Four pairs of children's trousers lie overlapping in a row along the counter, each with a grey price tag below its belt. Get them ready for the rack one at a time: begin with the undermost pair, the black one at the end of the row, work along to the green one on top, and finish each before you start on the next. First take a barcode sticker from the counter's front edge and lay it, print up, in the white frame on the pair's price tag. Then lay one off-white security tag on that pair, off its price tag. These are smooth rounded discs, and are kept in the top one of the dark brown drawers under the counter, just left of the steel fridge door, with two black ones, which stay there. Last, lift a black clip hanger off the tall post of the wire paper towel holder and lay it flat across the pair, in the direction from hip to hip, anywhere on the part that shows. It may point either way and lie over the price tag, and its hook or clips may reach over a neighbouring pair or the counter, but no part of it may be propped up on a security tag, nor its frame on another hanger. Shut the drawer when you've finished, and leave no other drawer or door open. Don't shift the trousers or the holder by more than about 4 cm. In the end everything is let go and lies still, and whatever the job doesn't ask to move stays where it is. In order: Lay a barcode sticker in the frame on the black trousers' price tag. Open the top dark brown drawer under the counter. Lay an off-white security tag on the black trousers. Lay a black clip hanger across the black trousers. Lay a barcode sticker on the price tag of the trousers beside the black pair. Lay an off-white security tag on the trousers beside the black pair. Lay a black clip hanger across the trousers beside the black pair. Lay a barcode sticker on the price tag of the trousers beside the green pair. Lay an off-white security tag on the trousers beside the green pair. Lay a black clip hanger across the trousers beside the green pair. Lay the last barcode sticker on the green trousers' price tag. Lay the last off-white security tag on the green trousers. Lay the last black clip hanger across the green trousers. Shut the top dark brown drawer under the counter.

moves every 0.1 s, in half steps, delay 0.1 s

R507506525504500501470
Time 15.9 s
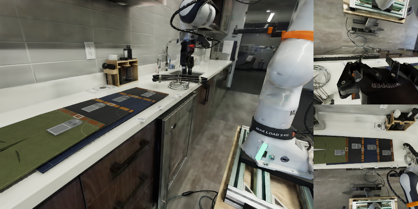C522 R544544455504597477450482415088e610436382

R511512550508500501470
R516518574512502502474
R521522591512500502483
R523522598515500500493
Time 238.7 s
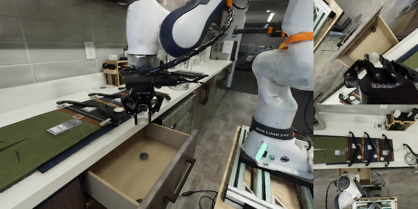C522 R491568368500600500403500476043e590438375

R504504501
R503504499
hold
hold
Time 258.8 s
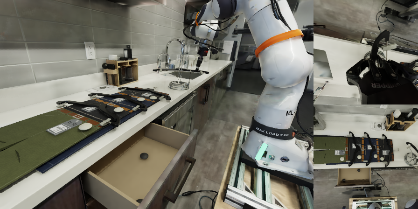C522 R580548549484598507466501406023e582459426

R498328493
R501332492497502501490
R502340494
R503344497499502497490
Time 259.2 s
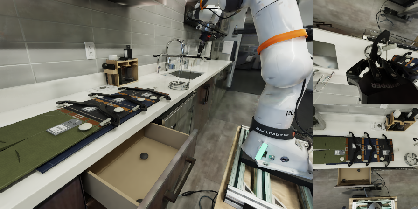C522 R580523548482598509466502406023e586454422

R503346499
R502348501
R486370483497504497490
R472396470497508495490
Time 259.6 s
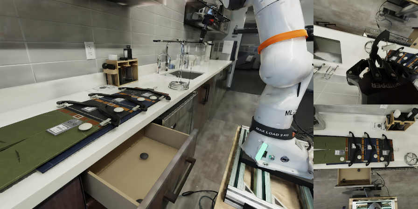C522 R580498547481598510466503406023e590453421

R453444451495512496490
R441480435493514496490
R435500421492516498490
R434514412492516499490
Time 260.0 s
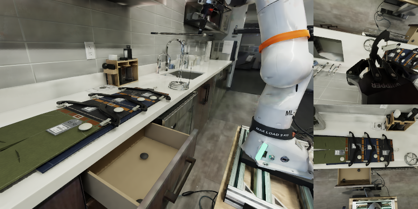C522 R574487541484598511460504408023e590450418

R437518408495516503490
R441520408494516505490
R441522408496514505490
R441524408496512505490
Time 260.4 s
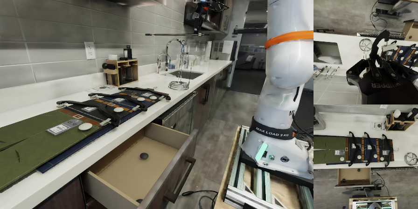C522 R565488530487599509453502412023e592444407

R439526407498512506490
R437528407498508506490
R437528407500506506490
R439528409501504504490
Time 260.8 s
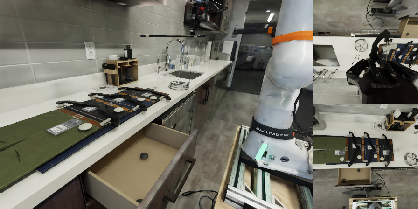C522 R557492518487599509448501415023e599440398

R441530410501504504490
R442530412
R443530415
R445530417501504503490
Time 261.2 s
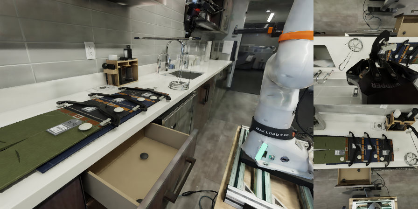C522 R547496506486599508447500415023e606438391

R446530418501506503490
R446530420503506503490
R448530420503506503490
R448530420502506501490
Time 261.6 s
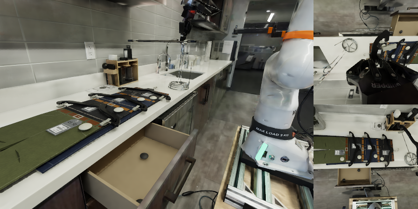C522 R538500494486599508446499416023e612437386

R450528421
R449528423
R450528425504506501490
R450528427504506501490
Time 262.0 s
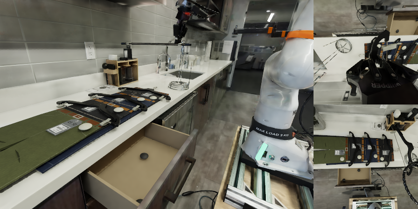C522 R529505482486599508445499417023e615437383

R450528427504506501490
R450528427502506501490
R452530428502506501490
R451530430502506501490
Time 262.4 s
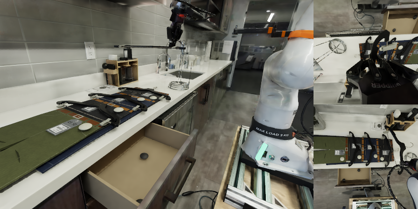C522 R521509470486599509443499418023e617437381

R451530430502506501490
R451528430502506501490
R450528432502506501490
R450528432502506501490
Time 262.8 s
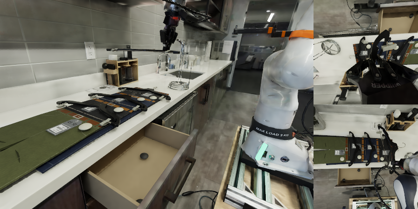C522 R512513459486599509442499418023e617437379

R450528432502506501490
R448530433502506501490
R448530433502506501490
R445532434502506501490
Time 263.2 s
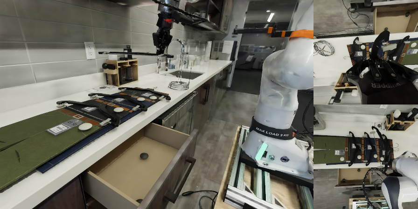C522 R504517447486599509441499419023e616437378

R445532436502508501490
R442534437501508498490
R440536437501508498490
R438536438501506498490
